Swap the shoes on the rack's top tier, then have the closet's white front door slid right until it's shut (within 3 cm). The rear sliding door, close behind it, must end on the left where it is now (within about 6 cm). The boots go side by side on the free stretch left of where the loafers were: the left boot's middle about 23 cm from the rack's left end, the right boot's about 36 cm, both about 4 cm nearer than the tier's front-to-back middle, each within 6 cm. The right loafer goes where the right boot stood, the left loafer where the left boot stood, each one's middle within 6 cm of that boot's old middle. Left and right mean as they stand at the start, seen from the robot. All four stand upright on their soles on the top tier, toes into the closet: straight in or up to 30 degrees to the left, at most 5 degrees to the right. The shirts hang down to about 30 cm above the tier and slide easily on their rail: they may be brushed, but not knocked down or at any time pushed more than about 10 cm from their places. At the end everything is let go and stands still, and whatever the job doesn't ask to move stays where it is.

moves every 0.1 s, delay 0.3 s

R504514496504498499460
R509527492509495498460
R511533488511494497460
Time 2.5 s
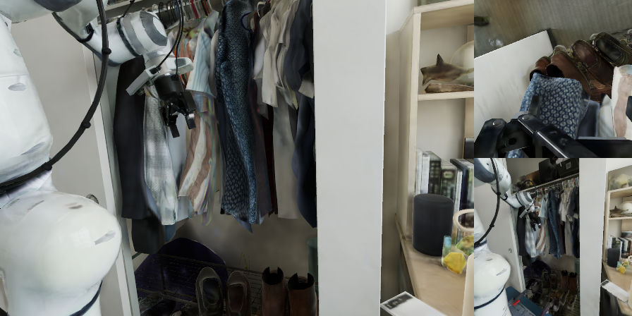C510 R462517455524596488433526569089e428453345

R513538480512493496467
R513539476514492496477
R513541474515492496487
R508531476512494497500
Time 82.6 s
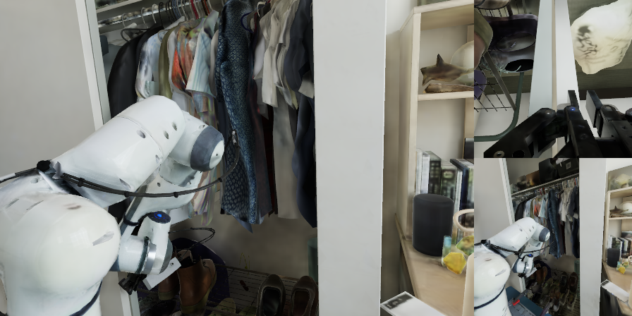C510 R397652475455586525451500413017e467511408

R500500503
hold
R498500499
hold
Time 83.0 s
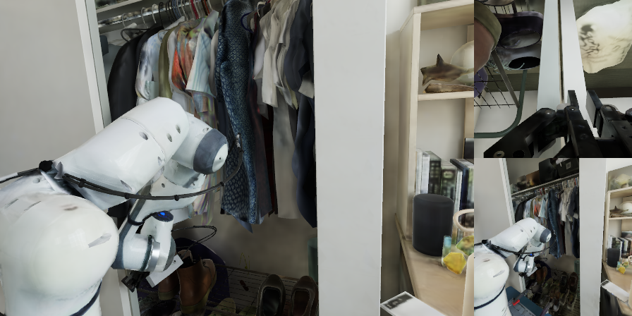C510 R399651478454585525452501412017e469513407

hold
hold
hold
R494500503499500500538
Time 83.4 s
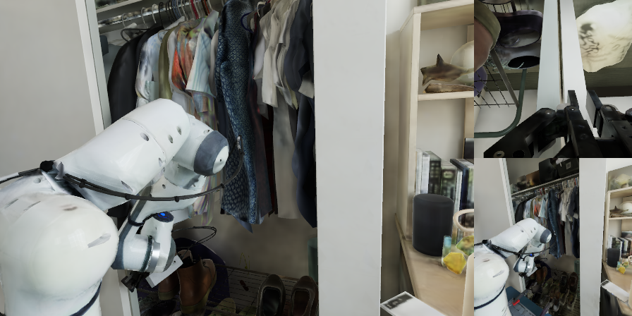C510 R398651478454585525453500412017e469513407

R488500505499500500538
R483500509500500500536
R479501511500501500526
R484502509499501500516
R485502508499502500507
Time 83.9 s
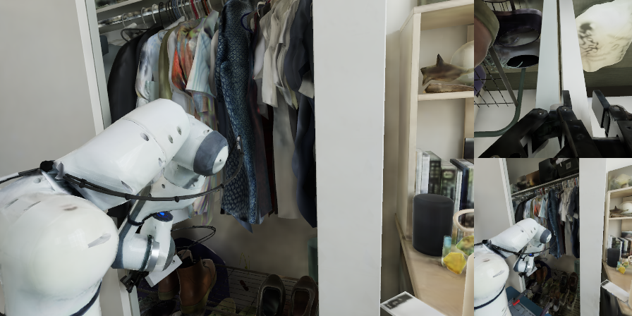C510 R397651479454585525453500412034e468513407

R488503508
R489503508
R493504506
R493504506
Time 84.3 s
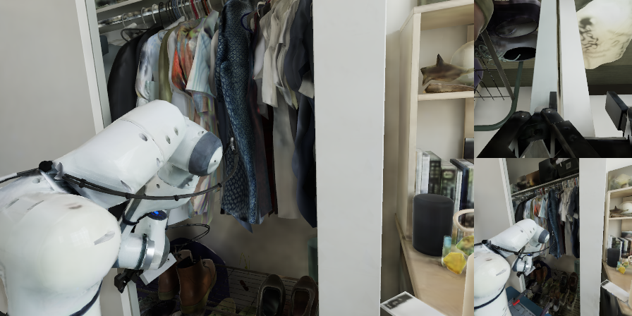C510 R392651481453585525455501411055e465514409

R494504506
R493504506
R491503507
R489503507
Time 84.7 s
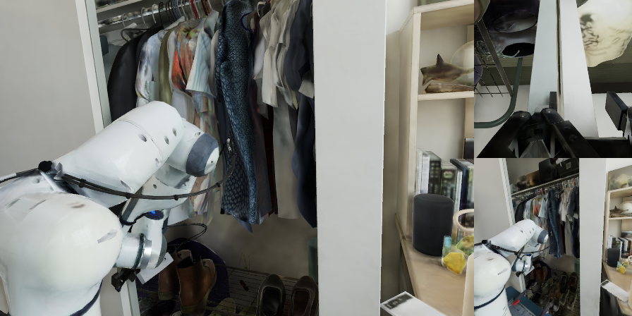C510 R389650482453585525454501411055e463514410

R489503507
R489502506
R489502506
R490502505
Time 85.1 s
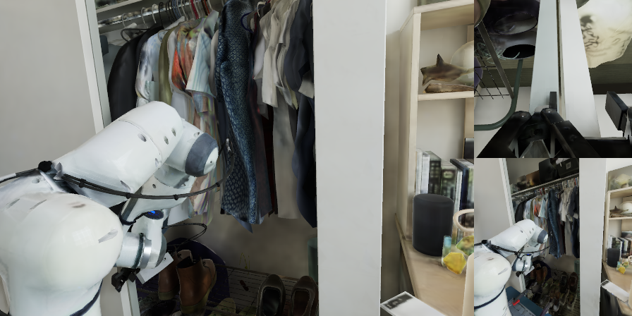C510 R389651483454585524454500411055e463514410

R490502505
R491502505
R491501505
R492500504
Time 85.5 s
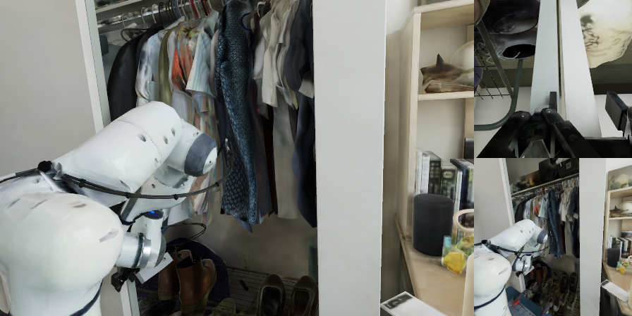C510 R388651483454585524454500411055e462514411

R494500503
R497499502
R498499501
R498499501
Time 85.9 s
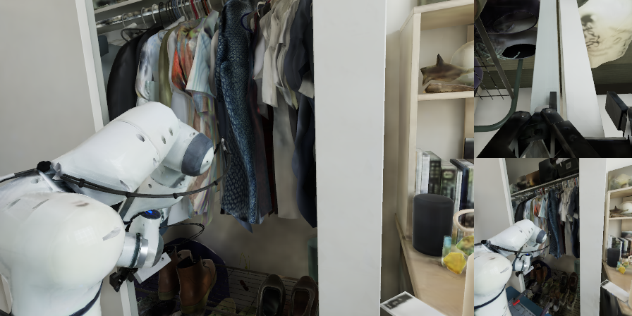C510 R387652484454586524453500412055e460515412

R498499501
R498499501
R498499501
R498499501
R498499501
R498499501
R498499501
R498499501501500500460
R498499501501500500460
R497499501501500500460
R495498499501500501460
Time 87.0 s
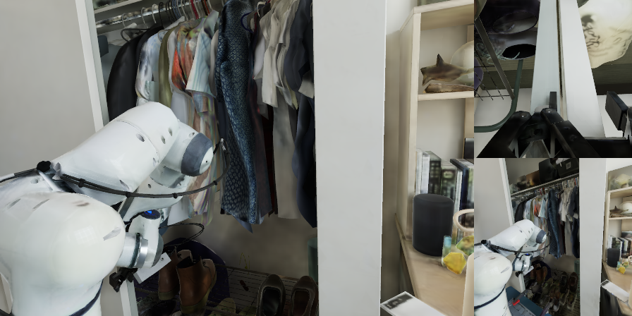C510 R387652484454586524453500412054e460515412

R497496503502500501467
R497496503502500501466
R497496503502500501466
R497496503
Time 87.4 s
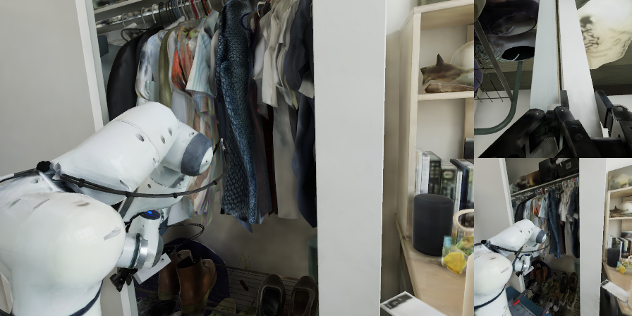C510 R387652483455586524452499412034e459515412

R497496503
R497496503
R497496503
R503498500
R509499497
R521499492
R532499487
R545499481
R559499475
R565499472
R575499467
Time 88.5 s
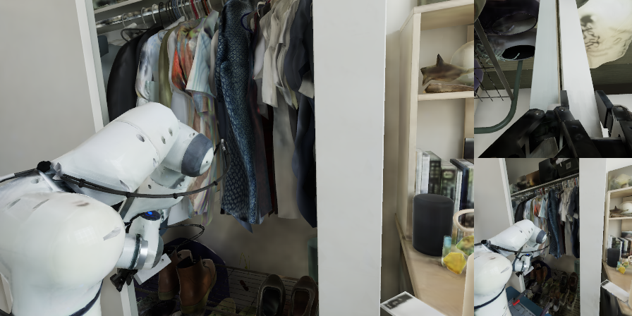C510 R387652483454585525452500412034e461515411

R567499471
R569499470
R571499469499501497490
R562499473498501497490
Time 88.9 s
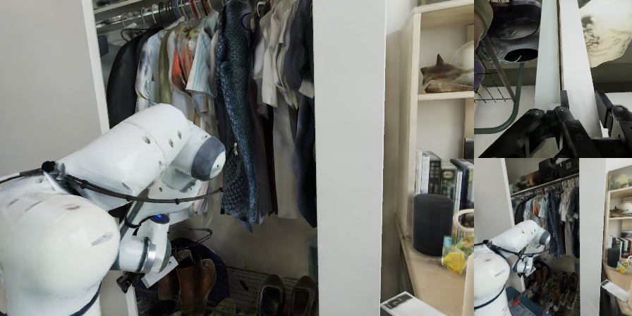C510 R393652481452584526453500412034e467516409

R566499472498501496490
R570499470498500496490
R575499467498500496490
R566499471498500496490
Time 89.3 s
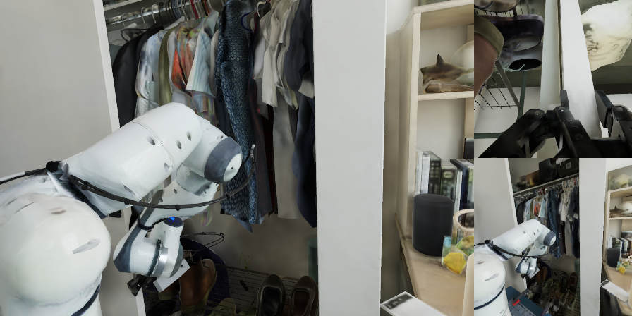C510 R405652475451583526453500412034e478516402

R559499475498501496490
R561499474498501496490
R564499472498500496490
R570499470498500496490
